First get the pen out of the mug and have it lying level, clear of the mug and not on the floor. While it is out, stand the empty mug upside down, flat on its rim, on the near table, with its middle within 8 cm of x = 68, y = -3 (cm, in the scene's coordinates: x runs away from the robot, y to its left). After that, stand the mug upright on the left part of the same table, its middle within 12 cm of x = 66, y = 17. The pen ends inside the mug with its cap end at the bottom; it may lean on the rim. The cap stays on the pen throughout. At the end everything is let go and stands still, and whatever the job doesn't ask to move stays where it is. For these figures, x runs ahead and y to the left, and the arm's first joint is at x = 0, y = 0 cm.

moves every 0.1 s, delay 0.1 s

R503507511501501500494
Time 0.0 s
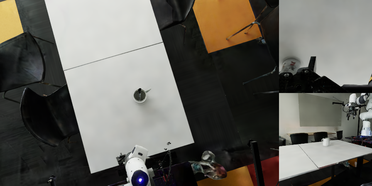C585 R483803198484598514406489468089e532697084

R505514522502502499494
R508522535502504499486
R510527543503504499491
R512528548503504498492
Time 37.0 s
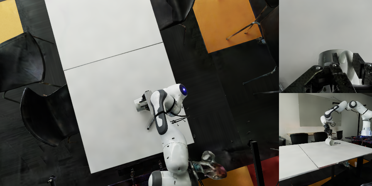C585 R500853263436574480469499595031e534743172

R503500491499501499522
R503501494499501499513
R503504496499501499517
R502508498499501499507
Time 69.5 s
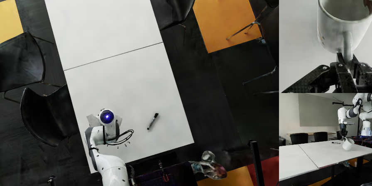C585 R445859240478597490459500591014e489728154

R517515512488495525490
R513517514487496525490
R506517515488497524490
R500516515489498523490
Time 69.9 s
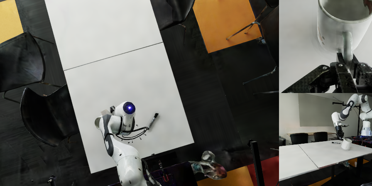C585 R455865241460589480456501590014e499732162

R496514514490499522490
R493512512491499520490
R492509511492499518490
R492508510493499517490
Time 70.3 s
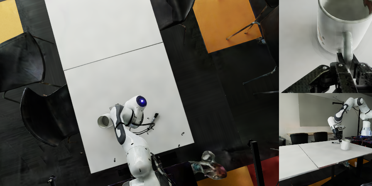C585 R457870243448581473456501590014e506740169

R492506509494499515490
R492505508495500513490
R492503507496500511490
R491501506497500509490
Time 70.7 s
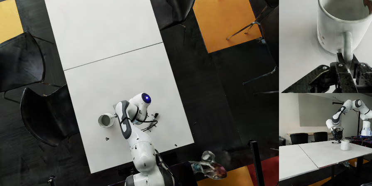C585 R457872244442576470455501589014e509745172

R491499505497500508490
R492498504498500507490
R492498504498500507521
R493498504498500507521
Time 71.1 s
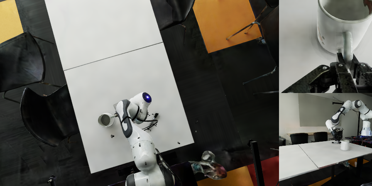C585 R456873245441575470455500589014e509747173

R494498503498500506521
R499500503498500503511
R501503501
R500504500
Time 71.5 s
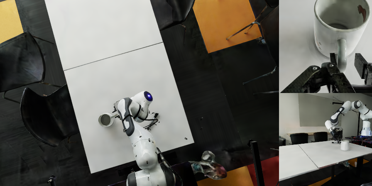C585 R455871246436570468455500589034e510749174

R499503499
R499502498
hold
hold
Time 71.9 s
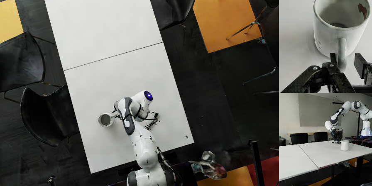C585 R455872246436570468455500589034e510750174

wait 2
R509495501501499498508
R516491503502499498508
R528486502505497494510
R537481499508495490500
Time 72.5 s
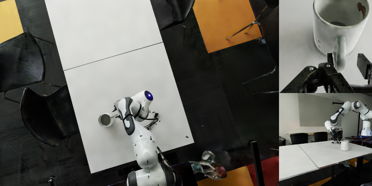C585 R457872247437571469455499589043e510748174

R543481490512492485500
R545483481516491481500
R544487472518490479500
R543489465519490478500
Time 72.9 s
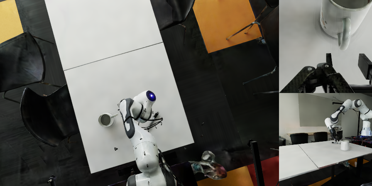C585 R468868248449583475449495586046e509740170

R544492460519489477500
R546493458519489477500
R546494457519489478500
R546494458519489479500
